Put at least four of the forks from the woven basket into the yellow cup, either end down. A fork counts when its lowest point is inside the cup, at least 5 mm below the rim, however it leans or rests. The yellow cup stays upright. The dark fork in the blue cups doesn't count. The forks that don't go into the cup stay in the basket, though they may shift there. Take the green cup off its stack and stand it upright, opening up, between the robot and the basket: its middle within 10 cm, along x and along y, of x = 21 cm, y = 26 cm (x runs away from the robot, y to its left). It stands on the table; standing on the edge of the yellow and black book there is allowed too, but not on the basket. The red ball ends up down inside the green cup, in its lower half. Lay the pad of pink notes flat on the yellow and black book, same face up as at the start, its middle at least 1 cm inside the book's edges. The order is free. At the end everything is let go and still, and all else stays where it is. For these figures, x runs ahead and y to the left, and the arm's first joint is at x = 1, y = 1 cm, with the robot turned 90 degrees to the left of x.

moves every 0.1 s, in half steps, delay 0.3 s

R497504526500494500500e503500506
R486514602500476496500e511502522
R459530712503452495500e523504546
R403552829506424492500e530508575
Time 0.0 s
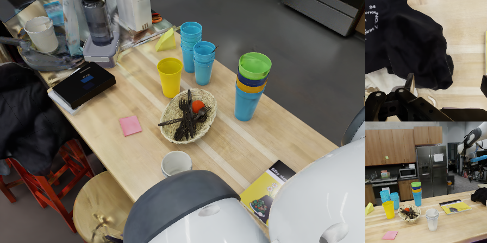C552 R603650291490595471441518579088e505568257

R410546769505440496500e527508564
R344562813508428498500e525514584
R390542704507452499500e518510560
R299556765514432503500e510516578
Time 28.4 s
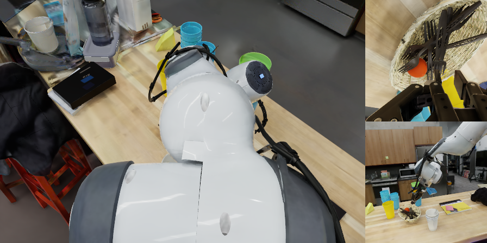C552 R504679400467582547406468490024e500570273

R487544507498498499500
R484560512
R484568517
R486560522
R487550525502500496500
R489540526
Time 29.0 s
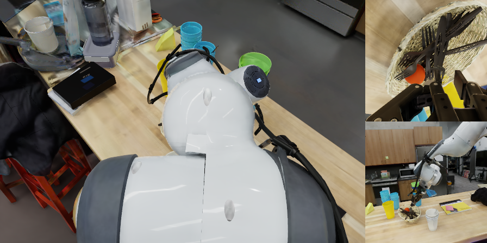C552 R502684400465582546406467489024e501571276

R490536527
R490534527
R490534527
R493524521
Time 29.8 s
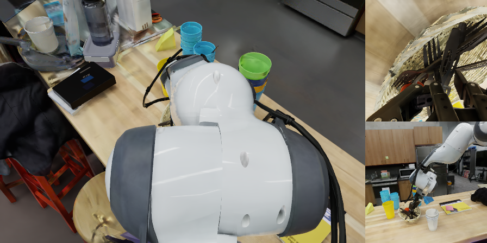C552 R498696405465582545407467488024e504575287

R503498504502502496475
R501500503502502496479
R502500501501502498488
R503472499500502500489
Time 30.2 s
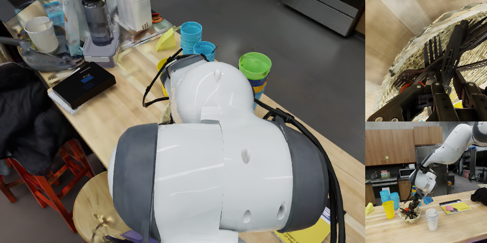C552 R498697406465582545406467488017e505575288

R504444497500502500489
R498422499492510507490
R489412494483516511490
R482418491474524518490
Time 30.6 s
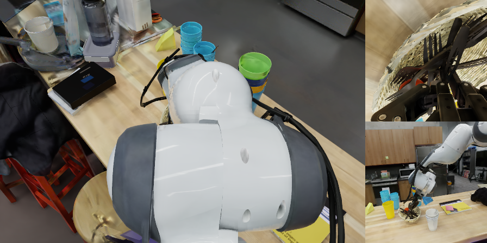C552 R498696407467582547406468488011e504575287

R480430487468530521490
R482442488464534524490
R485448490462534525490
R487450495460536524490
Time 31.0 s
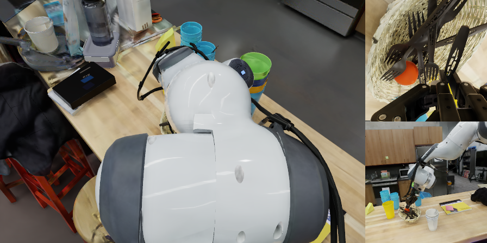C552 R496685409466582545407463498011e503573283

R489452499460536524490
R489452503460536524490
R490452506461536522490
R492454511459536521490
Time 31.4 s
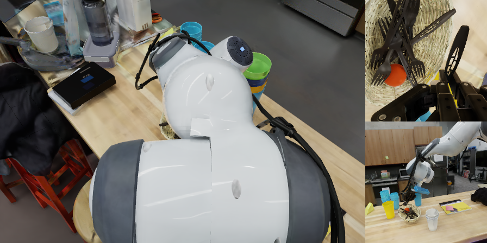C552 R492677410462584538415452520011e502572281

R493458517458536523490
R494462524458536523490
R497464528458536523490
R498468533456536522490
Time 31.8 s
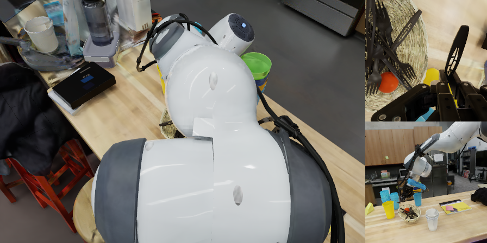C552 R488668412457584532427447542011e503573282

R496468537456536522490
R498470542457536520490
R497472544457536520490
R498476546456536519490
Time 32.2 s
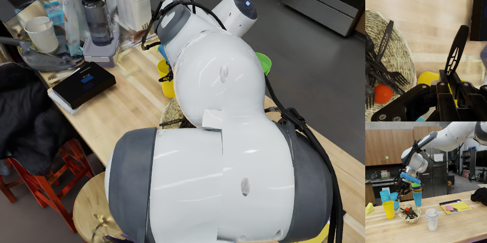C552 R485661417450583526443446562011e505574286

R497478548456536519490
R498482551456536519490
R498486554456536519490
R500492555456536519490
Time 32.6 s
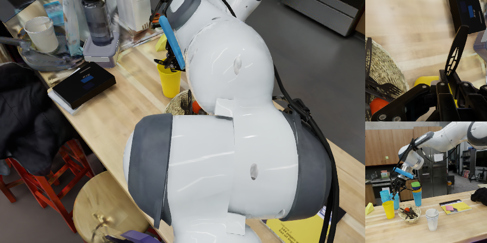C552 R483656423444580522460451577011e508577292

R502496556457534520490
R503502540466524513490
R503504536468522513490
R502504530469520511490
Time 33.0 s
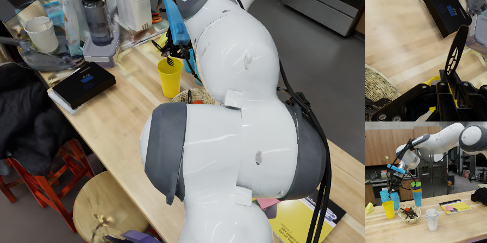C552 R481651433437575519483463591011e511583301

R502500526472520510490
R502500522475518509490
R502502517476516507490
R501502514477514508490
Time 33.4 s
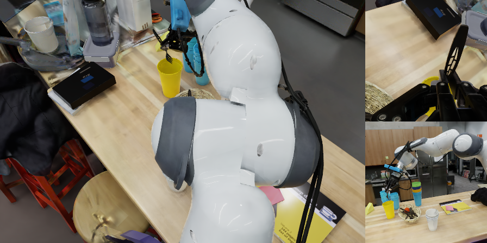C552 R480651439433572518496473596011e513589308

R502502513478514507490
R501502512478514507490
R502502508479512505490
R502502501482508504490
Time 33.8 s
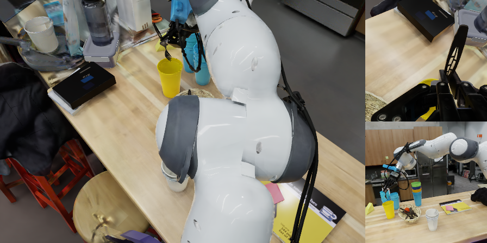C552 R480650443431570518504479598011e514593312

R505504496486504501490
R505506491487502500490
R506506489488502501490
R504506488489502499490
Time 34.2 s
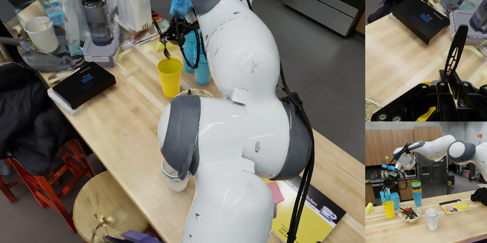C552 R479650446430569518509483598011e514595314

R504506488488504498490
R503504490489502499490
R503504495494502499490
R504502497
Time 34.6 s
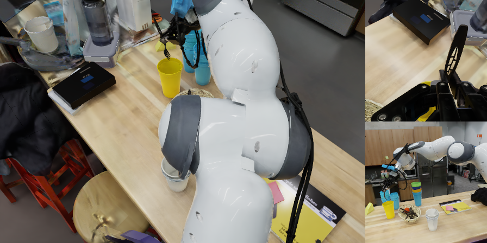C552 R479650446430569517509485598011e515596315

R503504499
hold
hold
hold
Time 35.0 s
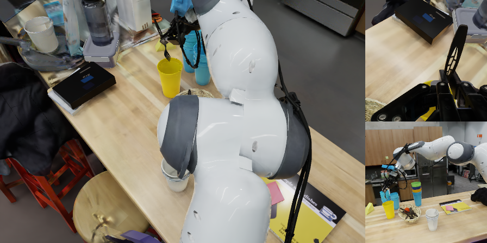C552 R480650445430570515510488599011e514596315

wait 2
R504528500
R508556502
R510584503
R513600505
R515604506
R515600506
R512584504505498498490
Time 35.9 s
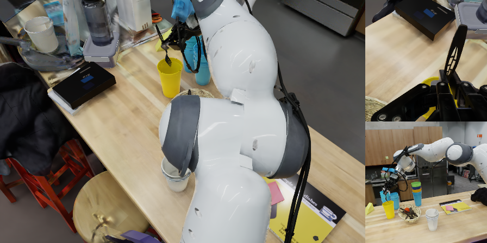C552 R480657445430570514510491599011e515598317

R509572500507498499490
R507544499507498499490
R505522498507500499490
R504506497507500499518
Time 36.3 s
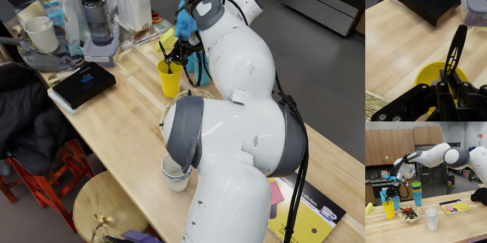C552 R482672446430570513510492599011e516602320

R504498497507500499518
R502498496507500499518
R502498496507500499509
R515472490
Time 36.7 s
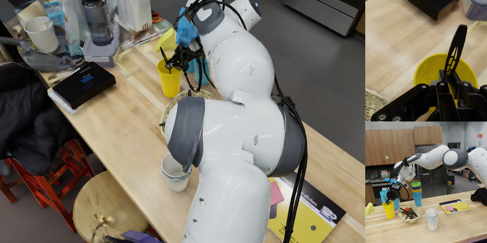C552 R482677446430570513510491599015e516604321

R528446486
R538430475502496496500
R541424465502490492500
R530450448501478480500
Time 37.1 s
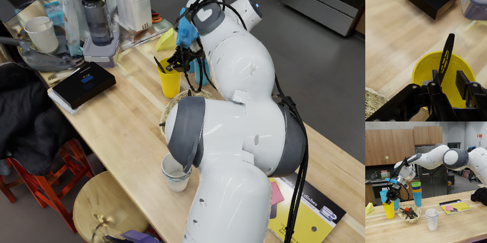C552 R483676447431570515510489599029e516603320

R522480437503470470500
R513504430504466463500
R510516426504464459500
R510520422505464457500
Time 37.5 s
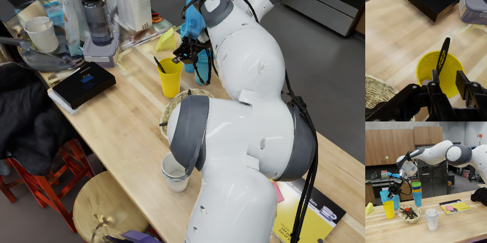C552 R489666443433572515505485599029e517598316

R514520419504464454500
R518518419506464455500
R522516421507464454500
R523518424508464455500
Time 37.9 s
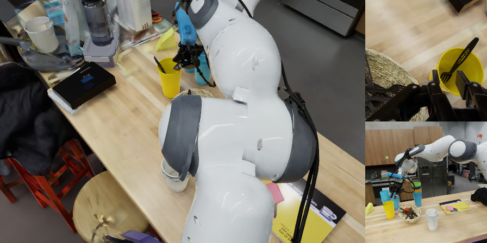C552 R489667435444583507486482597029e514593312

R523518424508464455500
R523518424510464456500
R523516424511464454500
R524514422511464454500
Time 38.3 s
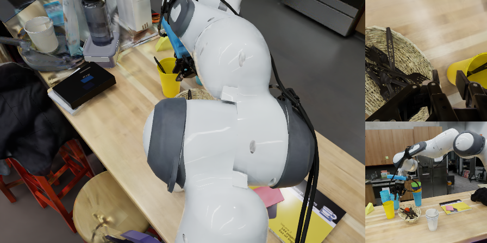C552 R490670424461592501465484592029e510586306

R524512422511464454500
R524512422510464456500
R524510426511466458500
R520504445508474468500
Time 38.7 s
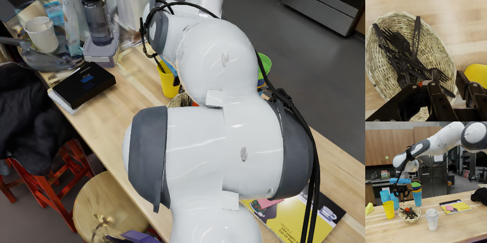C552 R492674414480598500446489584029e506580298

R518502453509476471500
R516498461508478472500
R516498466507478474500
R512498470508480477500
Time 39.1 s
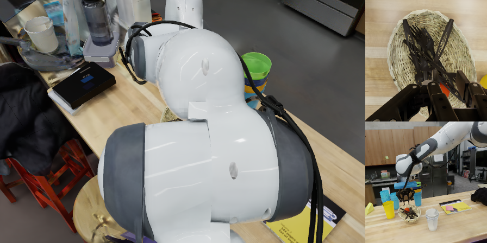C552 R494676404497600501433497574029e502575289

R510496478509484480500
R509494482508486481500
R508492486507486483500
R507492488507486483500
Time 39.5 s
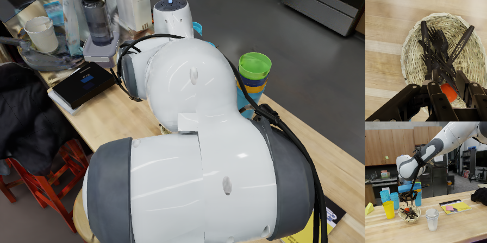C552 R495678398507600504427503568029e500573283

R504490488506486485500
R503490495505490487500
R501488503505492491500
R501486507504494493500
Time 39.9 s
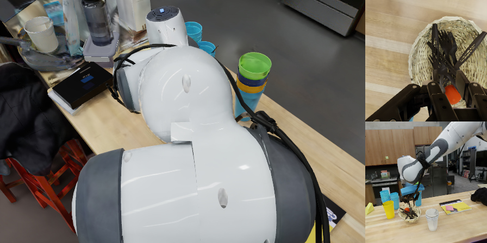C552 R496679395513599506423506564029e499572280

R501486512504496493500
R501486512504496493500
R501488512504496493500
R499488511505498496500
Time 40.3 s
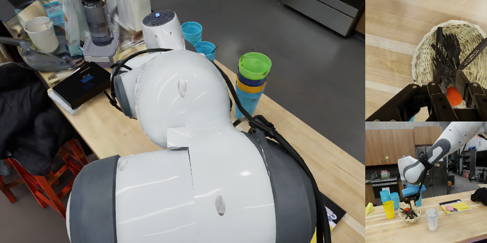C552 R497679393515599506422508562029e498571278

R497490510
R499494506
R500498504
R500500504
